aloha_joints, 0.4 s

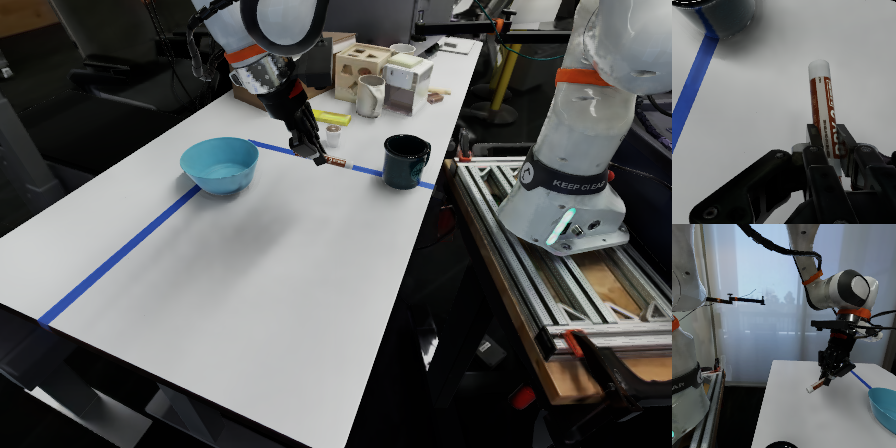R joints -18 14 8 -129 -11 118 2, 410 -106 140, -44 -6 -90, 6 99 -10, 17. Camera 414 509 521, -5 -74 -67, -100 5 2
[-0.314, 0.249, 0.135, -2.244, -0.195, 2.061, 0.043, 0.19]

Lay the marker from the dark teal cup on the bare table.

[-0.235, 0.499, 0.174, -1.923, -0.199, 1.835, 0.029, 0.00]
